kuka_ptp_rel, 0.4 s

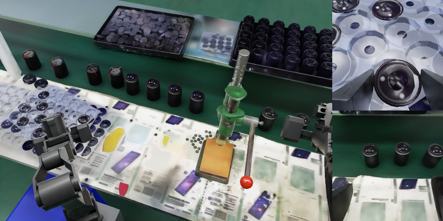R joints 1 70 75 -44 0 0, 354 -277 284, 77 1 -64, 1 -100 0, 86. L joints 44 73 21 13 1 1, 238 504 55, 57 52 -63, 67 -74 0, 42. Camera -188 -36 891, 61 21 -77, 32 -95 0

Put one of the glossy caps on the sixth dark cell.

L: PTP_REL {A1 -2.18, A2 -2.58, A3 9.71, A4 -12.16, A5 -0.32, A6 0.15}
L: GRIP(36.9)
